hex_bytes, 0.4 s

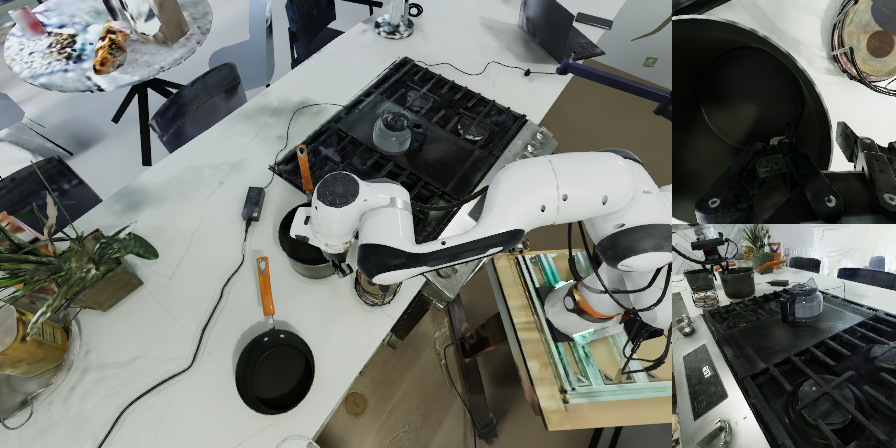R -10 789 356, -4 100 7, 50 8 -86, 46. Camera 893, 0 86 51, 100 0 0

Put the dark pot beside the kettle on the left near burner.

8008037FB800800800795
